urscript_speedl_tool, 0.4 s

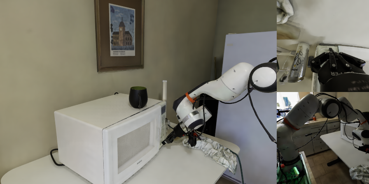R 165 552 993, -63 73 26, -38 0 -92, 0. Camera 602, 0 22 98, 100 -1 0

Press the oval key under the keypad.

speedl(in_tool([-0.015, -0.001, 0.015, 0.00, 0.00, 0.00]), a=5)
rq_move(254)
